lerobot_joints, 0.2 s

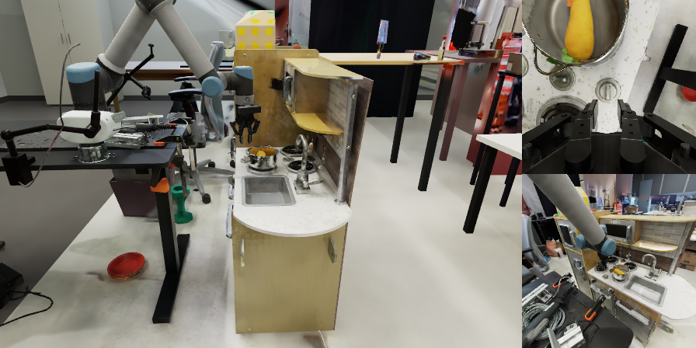R joints -184 -49 107 -148 -90 68, 597 91 165, 0 0 -100, -95 -31 0, 26. Camera 637 -1316 612, 2 92 -40, 100 -2 0
{"j1.pos": -184.2, "j2.pos": -49.3, "j3.pos": 106.8, "j4.pos": -147.6, "j5.pos": -89.8, "j6.pos": 67.6, "grip.pos": 31}

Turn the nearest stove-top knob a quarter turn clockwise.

{"j1.pos": -184.0, "j2.pos": -48.4, "j3.pos": 106.9, "j4.pos": -148.5, "j5.pos": -89.8, "j6.pos": 67.8, "grip.pos": 31}
